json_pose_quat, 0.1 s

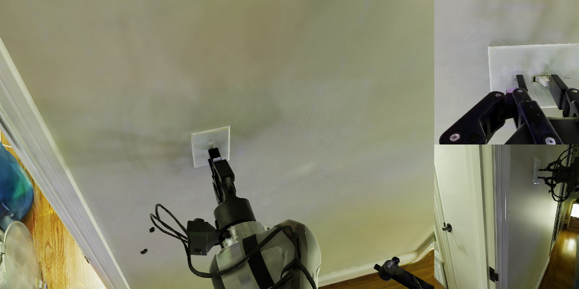R 676 -56 324, 98 19 5, -5 -2 100, 29. Camera 161 -10 1103, 58 -6 -82, -10 -99 0
{"arm": {"position": [0.676, -0.056, 0.324], "rotation": [0.458, 0.443, 0.527, 0.562], "gripper": 0.029}}

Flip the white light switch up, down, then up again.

{"arm": {"position": [0.670, -0.057, 0.308], "rotation": [0.452, 0.451, 0.545, 0.544]}}
